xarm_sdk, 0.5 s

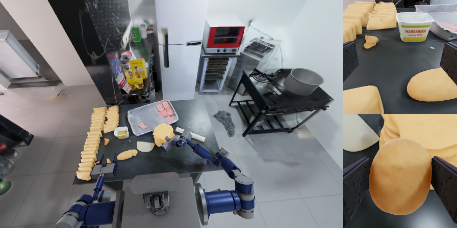R 467 -33 129, 48 31 -82, 56 -83 1, 58. L 393 408 127, 94 3 -34, 3 -100 1, 86. Camera -65 -45 1167, 62 -4 -78, -8 -100 -1
right.set_servo_cartesian([466.9, -33.0, 128.9, 179.4, -34.9, 34.3])
right.set_gripper_position(573)
left.set_servo_cartesian([393.5, 408.0, 127.2, 178.0, -69.9, 3.8])
left.set_gripper_position(850)

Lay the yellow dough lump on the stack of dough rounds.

right.set_servo_cartesian([535.4, -26.4, 145.5, 179.8, -35.5, 33.9])
right.set_gripper_position(467)
left.set_servo_cartesian([393.5, 408.0, 127.3, 177.9, -70.0, 3.9])
